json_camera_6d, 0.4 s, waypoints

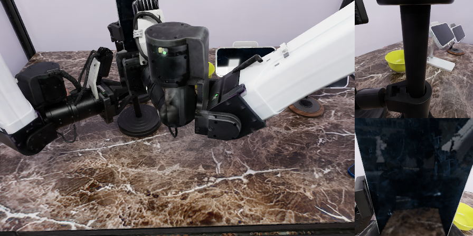R -62 -124 464, -34 -60 73, 94 -25 24, 71. L -106 -65 579, 80 -34 50, 60 50 -62, 16. Camera 435, -1 -75 -66
{"right": {"position": [-0.062, -0.124, 0.464], "rotation": [-0.040, -0.763, -0.645, 0.940, -0.248, 0.235], "gripper": 0.071}, "left": {"position": [-0.106, -0.065, 0.579], "rotation": [0.044, -0.795, -0.606, 0.603, 0.504, -0.618], "gripper": 0.016}}

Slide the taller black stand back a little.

{"right": {"position": [-0.091, -0.110, 0.451], "rotation": [-0.051, -0.766, -0.641, 0.910, -0.300, 0.286], "gripper": 0.055}, "left": {"position": [-0.101, -0.055, 0.578], "rotation": [0.072, -0.798, -0.598, 0.566, 0.527, -0.634], "gripper": 0.000}}
